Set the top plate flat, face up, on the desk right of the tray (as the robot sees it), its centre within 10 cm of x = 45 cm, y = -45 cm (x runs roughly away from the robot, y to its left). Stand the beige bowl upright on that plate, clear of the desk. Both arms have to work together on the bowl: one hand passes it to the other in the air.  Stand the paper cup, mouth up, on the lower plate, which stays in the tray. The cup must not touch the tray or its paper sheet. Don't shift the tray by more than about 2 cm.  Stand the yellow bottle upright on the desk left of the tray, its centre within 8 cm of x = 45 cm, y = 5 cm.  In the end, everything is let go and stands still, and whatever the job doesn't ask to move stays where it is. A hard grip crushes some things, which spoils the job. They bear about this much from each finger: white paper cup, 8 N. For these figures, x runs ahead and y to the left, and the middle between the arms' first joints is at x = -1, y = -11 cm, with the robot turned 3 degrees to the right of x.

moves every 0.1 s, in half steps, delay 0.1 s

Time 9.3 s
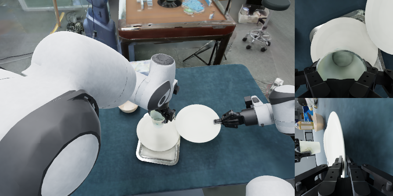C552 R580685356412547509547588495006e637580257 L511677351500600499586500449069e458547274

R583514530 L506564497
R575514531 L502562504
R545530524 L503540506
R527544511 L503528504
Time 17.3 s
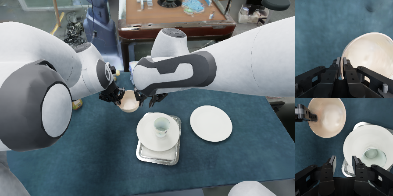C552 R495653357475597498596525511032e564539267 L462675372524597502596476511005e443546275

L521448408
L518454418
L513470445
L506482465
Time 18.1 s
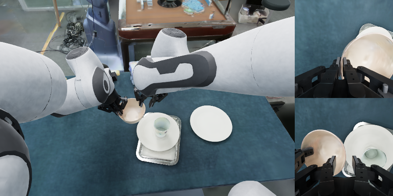C552 R495653357475597498596525511032e565540268 L466665354524597502596476511005e444538255

hold
R500506500
R500514500
R496530502
R492540501
R488542501
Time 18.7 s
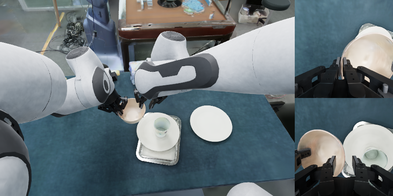C552 R495658356475597497596525511032e567541272 L466664354524597502596476512005e444538255

R490536503
R494524503
R496516503
R500508504500500498468
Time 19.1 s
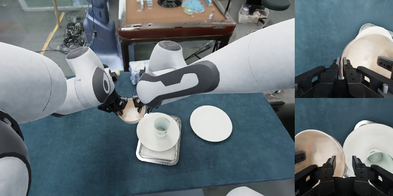C552 R493664357475597497596525511032e570543278 L466664354524597502596476512005e444538255

R498504502500500498468
R498500502500500500472
R500498502500500500481
R500498502500500500491
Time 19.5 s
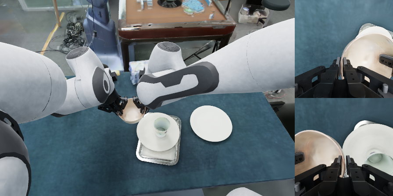C552 R493665357476597497596525511005e570544279 L466664354524597502596476512005e444538255

hold
hold
L498502500500500500527
L498500500500502500527
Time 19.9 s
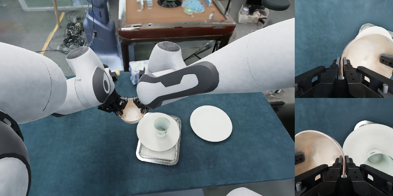C552 R493665357476597497596524511004e570544279 L466664354524597502596476512007e444538254

L498492500500500500525
L498482500500500500516
L492460499500500500508
L486444498
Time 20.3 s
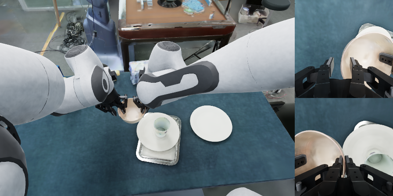C552 R493664357476597497596524511004e570544278 L465661354524597502597476511032e443537252

R512500501 L473432503
R524500501 L467430508
R558500503 L445448526500500504500
R580500506 L433466540499500508500
